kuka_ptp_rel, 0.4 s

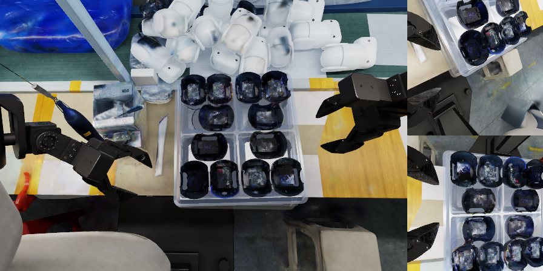R joints -18 -105 39 -101 -30 -10 65, 320 -457 220, -2 34 -94, 100 3 0, 69. L joints -75 49 -90 -144 44 53 -33, 200 -20 186, -24 -52 -82, -91 42 0, 70. Camera 149 -200 789, 27 5 -96, 1 -100 -5

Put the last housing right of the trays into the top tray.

END
